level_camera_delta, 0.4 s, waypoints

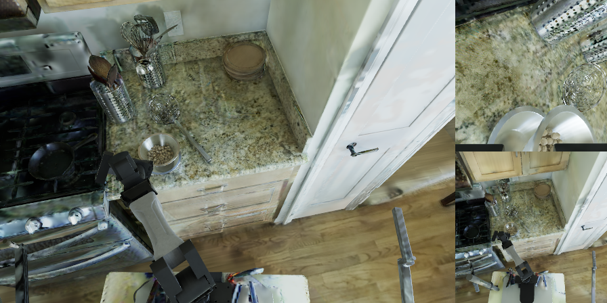R -266 844 466, -29 56 78, 39 -67 63, 5. Camera 966, 0 86 52, 100 0 0

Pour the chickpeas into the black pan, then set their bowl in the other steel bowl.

R449478485507485500495
